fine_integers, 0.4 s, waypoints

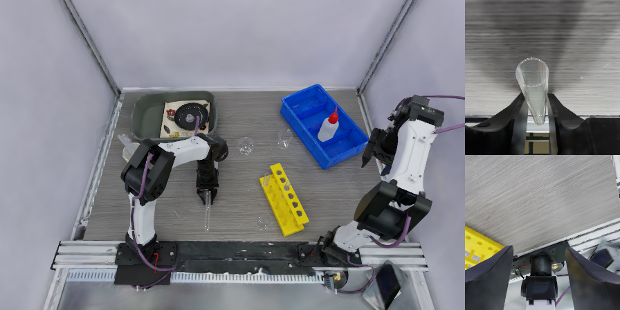R 229 -427 207, 14 -7 -99, -46 -89 0, 54. L 193 108 12, -28 1 -96, 1 -100 -1, 18. Camera -171 -10 951, 51 3 -86, 1 -100 -2
22916,-42714,20690,30072,-7417,2418,5426,19306,10835,1226,-31002,-227,4475,1842

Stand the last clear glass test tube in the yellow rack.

22820,-42671,20672,30178,-7417,2438,5434,19436,11093,4782,-30999,-169,4206,0
